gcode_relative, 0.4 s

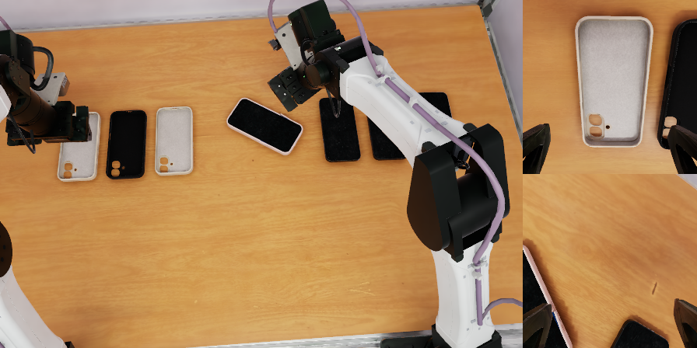R 524 -111 91, 49 13 -86, 52 -84 17, 91. L 437 350 79, 12 1 -99, -1 -100 -2, 90. Camera 58 -6 816, 35 -2 -94, -7 -100 -1

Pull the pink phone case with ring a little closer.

T1 G91 G1 X-19.8 Y28.1 Z-5.9 A-2.9 B7.4 C6.0 S92.4
T2 G91 G1 X0.0 Y0.0 Z0.0 A0.0 B0.0 C0.0 S90.4
